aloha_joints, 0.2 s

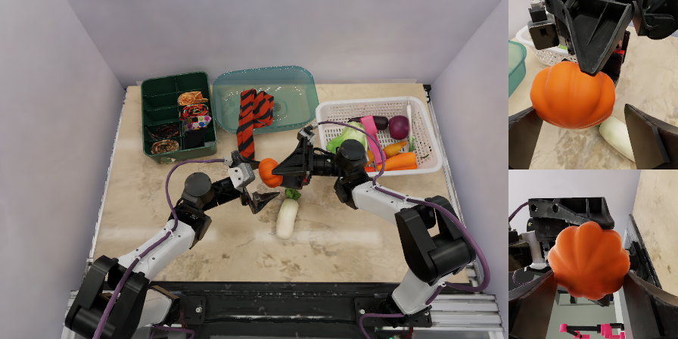R joints 23 111 56 53 -64 89, 327 11 204, 7 100 -1, -2 -1 -100, 70. L joints -25 85 36 46 41 1, 321 33 195, 41 -91 -5, -91 -41 2, 86. Camera 46 52 921, 38 2 -92, 1 -100 -2
[-0.436, 1.490, 0.628, 0.805, 0.711, 0.026, 1.00, 0.394, 1.934, 0.981, 0.926, -1.114, 1.554, 0.82]

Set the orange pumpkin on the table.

[-0.464, 1.515, 0.660, 0.832, 0.684, 0.018, 1.00, 0.394, 1.934, 0.981, 0.926, -1.114, 1.554, 0.35]
